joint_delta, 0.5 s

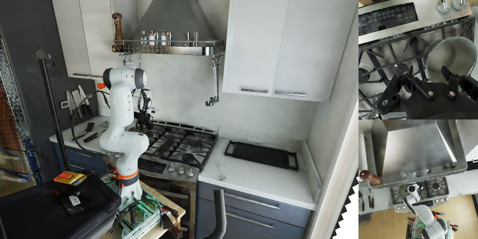R joints 33 3 6 -135 6 142 29, 396 336 164, -1 10 -100, -7 99 10, 80. Camera -502 -835 857, 69 62 -38, 67 -74 0

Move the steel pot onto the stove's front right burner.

R506544501486505563499450
